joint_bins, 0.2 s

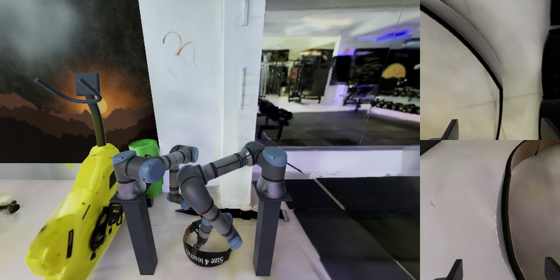R joints 22 -190 -109 42 80 56, 20 37 160, 8 27 -96, 82 -56 -9, 88. L joints -111 -193 -86 17 66 -101, 364 -11 97, -3 -41 -91, 98 -20 6, 88. Camera -740 -78 1212, 94 2 -34, 2 -100 -2

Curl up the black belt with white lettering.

125 124 131 131 131 116 175 126 123 136 129 129 128 137
